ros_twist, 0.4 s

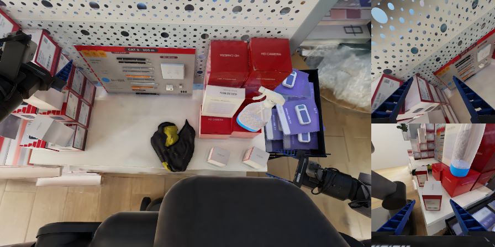R 217 -308 90, 35 86 -37, 93 -38 0, 91. L 449 384 409, 91 -17 -38, -35 -81 -46, 99. Camera 145 21 838, 28 1 -96, 4 -100 0

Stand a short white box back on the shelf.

right_twist: {linear: {x: 0.000, y: 0.000, z: 0.000}, angular: {x: 0.00, y: 0.00, z: 0.00}}
right_gripper: {position: 0.092}
left_twist: {linear: {x: -0.029, y: 0.057, z: -0.036}, angular: {x: -0.16, y: 0.12, z: 0.15}}
left_gripper: {position: 0.101}
